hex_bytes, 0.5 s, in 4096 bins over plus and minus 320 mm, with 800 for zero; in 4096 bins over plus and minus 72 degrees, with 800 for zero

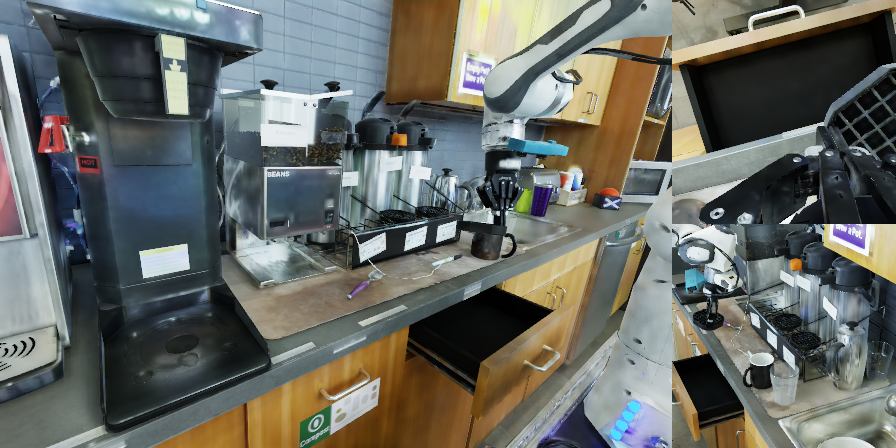R 393 184 733, 4 98 -21, -93 -4 -38, 3. Camera 504, 1 27 96, 100 -5 0

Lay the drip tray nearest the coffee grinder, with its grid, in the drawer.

804784A9D7F581D756FF4
